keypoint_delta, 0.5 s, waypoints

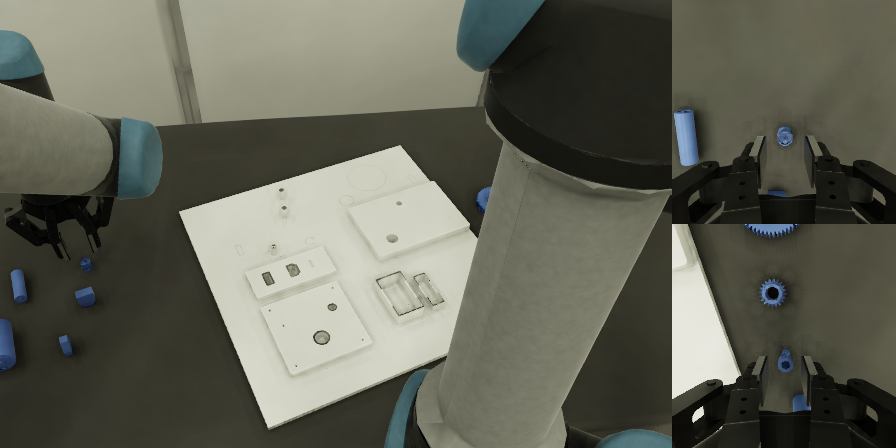R 287 654 580, 0 100 -1, 99 1 17, 26. L -345 648 577, 0 100 0, 91 0 42, 29. Camera 700, 1 72 69, 100 -1 0

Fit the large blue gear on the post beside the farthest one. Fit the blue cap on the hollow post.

R477464593476500497523500505 L500500500504500502496500498
